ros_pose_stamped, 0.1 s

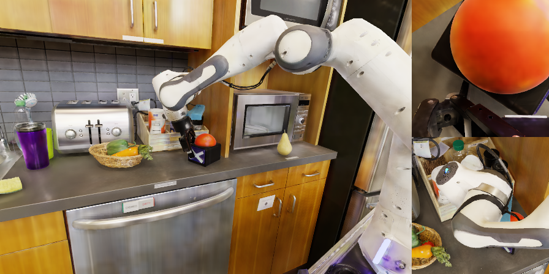R 653 147 36, -18 -36 -92, -71 69 -13, 87. Camera -50 658 367, 74 -60 -29, -62 -79 5
pose: {position: {x: 0.6530, y: 0.1467, z: 0.0357}, orientation: {x: 0.369, y: -0.907, z: 0.135, w: 0.154}}
gripper: {position: 0.0868}

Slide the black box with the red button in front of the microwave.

pose: {position: {x: 0.6252, y: 0.1317, z: 0.0380}, orientation: {x: 0.298, y: -0.934, z: 0.135, w: 0.141}}
gripper: {position: 0.0866}
